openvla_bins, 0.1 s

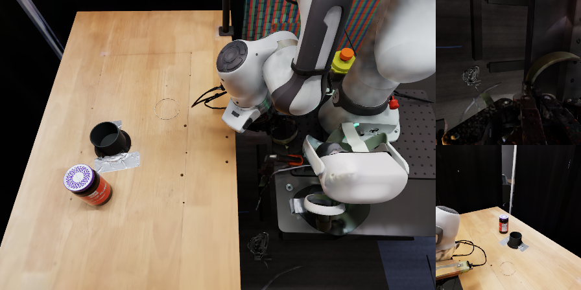R 152 -43 828, 36 38 85, 93 -18 -32, 4. Camera 725, -1 -46 -89

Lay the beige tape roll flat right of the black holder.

125 125 122 128 127 128 1
